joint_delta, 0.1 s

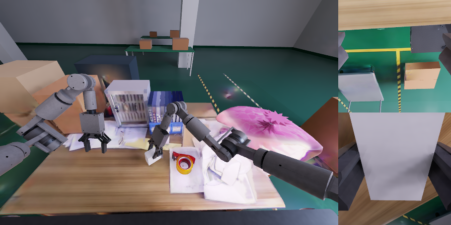R joints 157 -105 -101 -41 32 97 98, 504 85 142, -14 34 -93, -83 -56 -7, 48. L joints 29 66 -55 -91 -90 131 -75, 440 356 274, -42 5 -91, -9 -100 -1, 73. Torso joints 29. Base. Camera 103 -2 812, 77 -3 -64, -2 -100 2

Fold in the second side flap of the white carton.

R502505511509501505545497 L500500500500500500500501 B500500500
